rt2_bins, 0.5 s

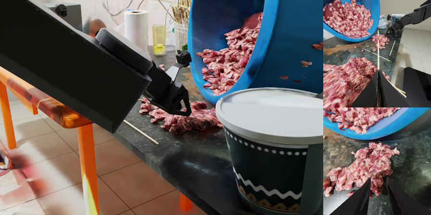R 560 -122 57, 71 0 -71, 0 -100 0, 35. L 466 285 136, 39 -85 -35, -91 -42 0, 3. Camera 69 -748 389, 52 76 -38, 82 -57 0

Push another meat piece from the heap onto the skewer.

0 128 128 119 128 128 128 162 128 128 128 128 128 128 255
